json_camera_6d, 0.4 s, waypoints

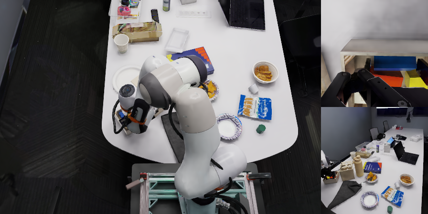R -142 86 1470, 0 46 89, -83 50 -25, 71. Camera 1378, 1 -46 -89
{"arm": {"position": [-0.142, 0.086, 1.470], "rotation": [0.557, 0.736, -0.385, -0.831, 0.495, -0.255], "gripper": 0.071}}

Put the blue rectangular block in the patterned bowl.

{"arm": {"position": [-0.141, 0.086, 1.471], "rotation": [0.554, 0.734, -0.392, -0.832, 0.492, -0.255], "gripper": 0.031}}
